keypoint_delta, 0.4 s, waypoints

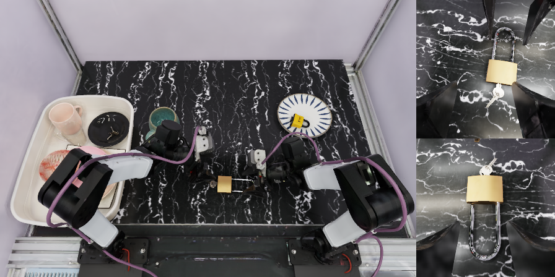R 102 922 387, -91 41 4, 4 -1 100, 63. L -4 875 424, 90 43 7, 9 -3 -100, 76. Camera 962, -2 86 51, 100 2 0

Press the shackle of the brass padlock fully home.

R495503507499497494497493503 L512527490496495486513490478
